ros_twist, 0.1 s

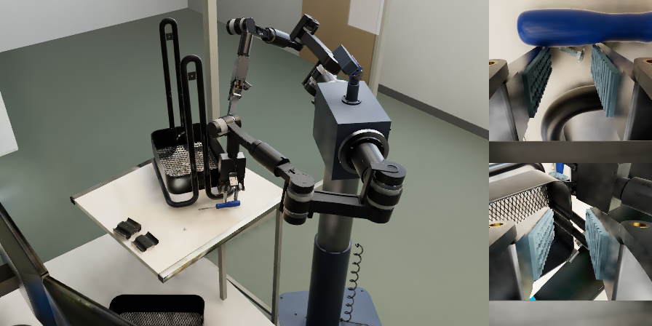R 406 -167 306, 25 62 -74, -14 78 61, 25. L 431 6 19, 5 -4 -100, 99 12 5, 31. Camera 539 1559 1251, -9 -82 -56, -99 10 0

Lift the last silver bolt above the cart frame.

right_twist: {linear: {x: 0.000, y: 0.000, z: 0.000}, angular: {x: 0.00, y: 0.00, z: 0.00}}
right_gripper: {position: 0.027}
left_twist: {linear: {x: -0.001, y: 0.000, z: -0.007}, angular: {x: 0.00, y: 0.00, z: 0.00}}
left_gripper: {position: 0.032}
